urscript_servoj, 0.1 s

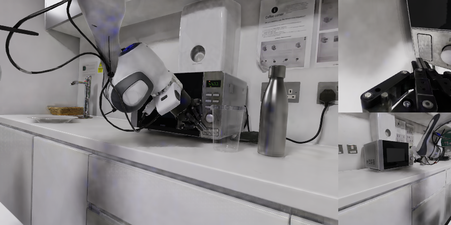R joints -39 9 30 -150 20 212 77, 584 -155 58, 75 -25 -61, 57 -22 79, 0. Camera -28 -469 131, 80 59 -4, 60 -80 5
servoj([-0.6736, 0.1573, 0.5278, -2.6182, 0.3492, 3.6935, 1.3380])
rq_move(255)

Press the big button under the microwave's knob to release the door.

servoj([-0.5974, 0.2780, 0.4877, -2.4963, 0.4496, 3.7069, 1.2107])
